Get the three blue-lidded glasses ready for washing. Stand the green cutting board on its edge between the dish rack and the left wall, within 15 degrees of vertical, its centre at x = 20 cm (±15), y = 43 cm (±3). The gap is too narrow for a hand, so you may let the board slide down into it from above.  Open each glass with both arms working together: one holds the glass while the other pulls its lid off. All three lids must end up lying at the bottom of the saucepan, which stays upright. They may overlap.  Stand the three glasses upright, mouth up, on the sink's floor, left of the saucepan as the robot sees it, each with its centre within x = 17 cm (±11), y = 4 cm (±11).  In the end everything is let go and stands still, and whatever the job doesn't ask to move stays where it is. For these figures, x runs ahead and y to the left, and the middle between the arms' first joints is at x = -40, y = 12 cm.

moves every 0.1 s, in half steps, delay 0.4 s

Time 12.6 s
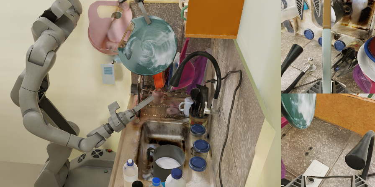C534 R522700535583456533505446416062e380706507 L517624602543579456507545589011e407553625

R550568431513512551513 L544520604536500495490e527504487
R548564431513510549509 L561522593534500495490e541510472
R548562433510510545512 L561522564526500497490
R550556435510512543509 L556518541516500498490
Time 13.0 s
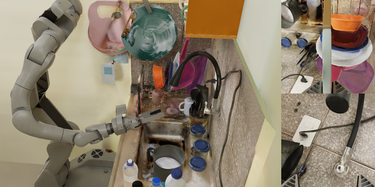C534 R534712519597484521513459410079e373701500 L520620625545588482509516598011e410552627

R552546433512512543512 L558522535512500499490
R554542430512512543508 L560530536512500499490e553518471
R555542428510512543512 L553558529510500499490e544522462
R559540424510512543509 L544584522512500499490
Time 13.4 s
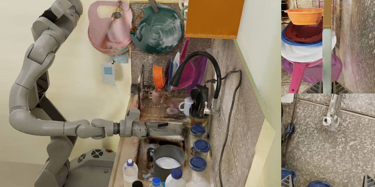C534 R544725505598516513517474405094e376697492 L530624641547588499509496599011e417553625

R555534428510512539511 L525600512
R554528432509512535507 L511600511
R543518446508510525507 L505598508
R536506456508508517505 L504598504
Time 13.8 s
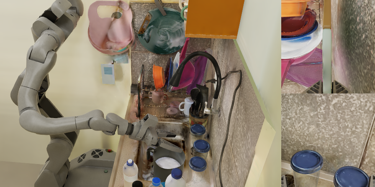C534 R553737492588546508514489402108e394697487 L541633647548588505509489599011e426556621

R520502480505504510500 L504600502
R509496493 L504602504e525502512
L504602504e530502517
R496506502 L504602502
